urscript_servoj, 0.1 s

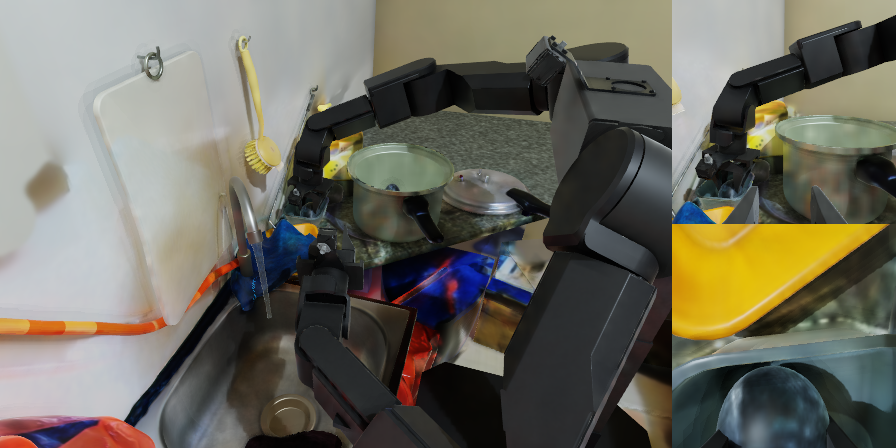R joints -73 32 94 -55 -48 54 48, 536 -240 27, 7 2 -100, 100 -6 7, 34. L joints 22 -42 -37 100 49 -45 11, 359 81 219, 19 -95 25, -98 -19 1, 24. Camera 173 662 656, 25 -78 -57, -95 -31 0
servoj([-1.2717, 0.5498, 1.6425, -0.9645, -0.8427, 0.9388, 0.8365]) # right
rq_move(169) # right
servoj([0.3784, -0.7367, -0.6459, 1.7436, 0.8569, -0.7857, 0.1934]) # left
rq_move(193) # left

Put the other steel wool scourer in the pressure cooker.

servoj([-1.2783, 0.5599, 1.6404, -0.9767, -0.8388, 0.9316, 0.8348]) # right
rq_move(183) # right
rq_move(192) # left
